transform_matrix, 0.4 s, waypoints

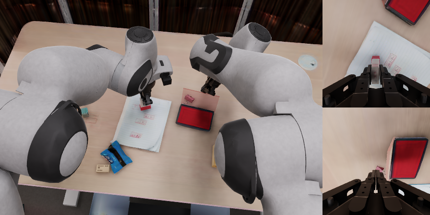R 645 -131 84, 5 31 -95, -99 17 0, 1. L 589 75 69, 0 1 -100, -93 -36 0, 15. Camera 51 -37 995, 48 5 -87, 10 -99 0
right matrix: -0.163 -0.985 0.051 0.645 -0.936 0.171 0.307 -0.131 -0.311 0.003 -0.950 0.084; gripper: 0.001
left matrix: 0.363 -0.932 0.002 0.589 -0.932 -0.363 0.007 0.075 -0.006 -0.005 -1.000 0.069; gripper: 0.015

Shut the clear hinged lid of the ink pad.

right matrix: -0.164 -0.985 0.054 0.594 -0.937 0.172 0.305 -0.125 -0.309 0.000 -0.951 0.093; gripper: 0.000
left matrix: 0.360 -0.933 0.002 0.589 -0.933 -0.360 0.002 0.072 -0.002 -0.002 -1.000 0.060; gripper: 0.000
